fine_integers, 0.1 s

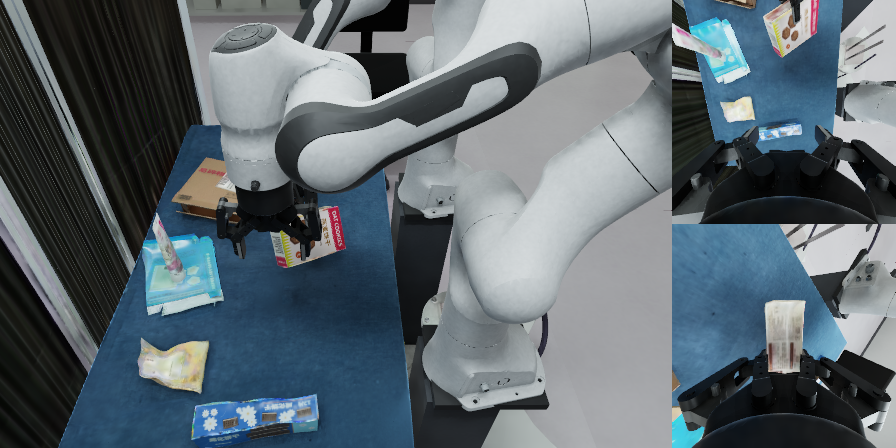R 304 -29 122, -18 56 -81, -52 65 56, 39. L 330 240 309, 0 0 -100, -100 4 0, 85. Camera 236 740 847, 0 -72 -69, -100 0 0
30363,-2895,12241,8978,-28417,-9657,3881,32966,23962,30950,21783,-22612,-1,8498

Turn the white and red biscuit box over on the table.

30976,-766,11219,7015,-28318,-11582,0,32967,23963,30950,21783,-22612,-2,8500
